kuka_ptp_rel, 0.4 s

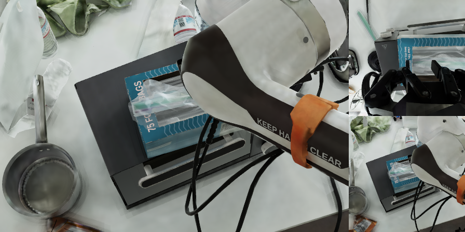R joints 9 3 14 -108 -2 111 23, 534 219 309, -1 -1 -100, -3 100 -1, 51. Camera 224 365 996, 37 -8 -93, -26 -96 -2

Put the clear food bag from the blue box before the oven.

PTP_REL {A1 0.00, A2 0.12, A3 -0.02, A4 -0.60, A5 -0.04, A6 0.71, A7 0.01}
GRIP(50.2)
